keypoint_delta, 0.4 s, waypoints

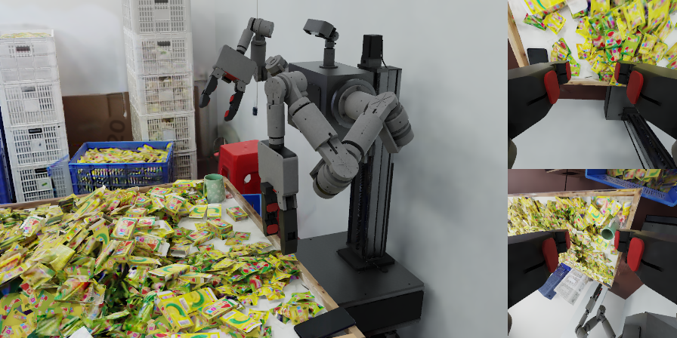R -164 532 2191, -34 77 -54, 83 51 21, 106. L 75 715 1352, 4 100 1, -32 1 95, 106. Camera 883, 0 34 94, 100 0 0

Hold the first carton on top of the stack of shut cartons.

R453543437512531514548448432
